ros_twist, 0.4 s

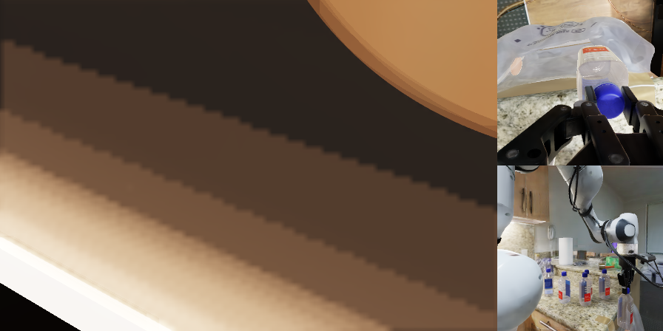R 513 -113 130, -1 1 -100, -99 13 1, 30. Camera -23 871 741, 40 -67 -63, -86 -51 0

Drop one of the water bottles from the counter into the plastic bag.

twist: {linear: {x: -0.001, y: 0.001, z: -0.095}, angular: {x: -0.01, y: 0.00, z: 0.15}}
gripper: {position: 0.000}
